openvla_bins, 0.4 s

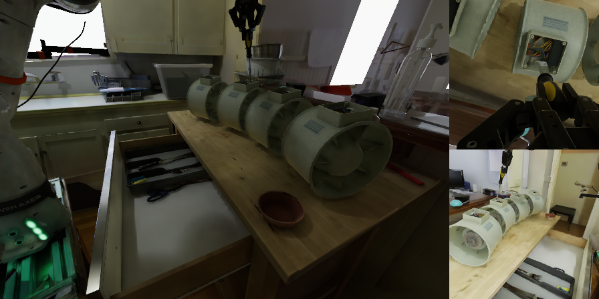R 84 -418 675, 12 78 62, -80 -29 52, 25. Camera 321, 3 -89 -45

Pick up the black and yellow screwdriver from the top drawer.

128 128 129 133 156 152 0
